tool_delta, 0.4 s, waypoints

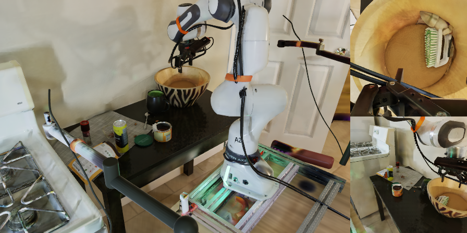R 56 646 1537, 3 99 15, -61 13 -78, 88. Camera 859, 0 52 85, 100 0 0

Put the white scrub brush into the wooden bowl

R499506497496501500500
